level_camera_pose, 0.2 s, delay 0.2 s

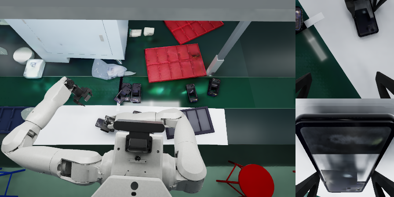R -312 1380 307, -37 92 12, -31 0 -95, 72. L -421 1210 450, 36 91 -22, -55 2 -83, 89. Camera 1413, 1 93 36, 100 -2 0
R422845327463592512469500405072 L395803363536591478445502417089

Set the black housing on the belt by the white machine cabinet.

R429835334455587520461500408062 L411803362536591478444502417089
